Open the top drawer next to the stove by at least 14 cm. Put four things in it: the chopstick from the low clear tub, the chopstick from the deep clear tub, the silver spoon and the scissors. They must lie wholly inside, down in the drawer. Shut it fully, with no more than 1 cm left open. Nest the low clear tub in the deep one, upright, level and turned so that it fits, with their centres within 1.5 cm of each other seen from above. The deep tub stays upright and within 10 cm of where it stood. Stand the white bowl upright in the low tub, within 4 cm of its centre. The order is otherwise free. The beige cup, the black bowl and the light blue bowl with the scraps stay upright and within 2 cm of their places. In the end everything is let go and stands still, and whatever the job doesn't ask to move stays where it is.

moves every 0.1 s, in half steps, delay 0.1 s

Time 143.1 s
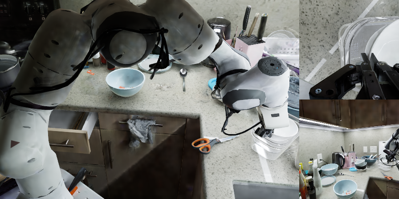C537 R603668425530592526570460559005e482556387

R524510504
R518510502
R511508499
R503506497
R499506497
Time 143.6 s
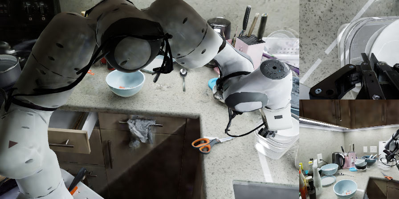C537 R606669426532591528569457559005e483558387

R497506497
R495506496
R495506496497500501522
R495506496497500501522
R495506496497500501520
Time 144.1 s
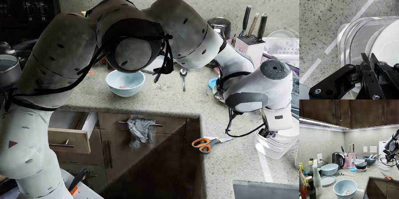C537 R607669426532591528569458559010e484558387

R497498497498500499511
R497490497
R496488499
R496488499
R496488499
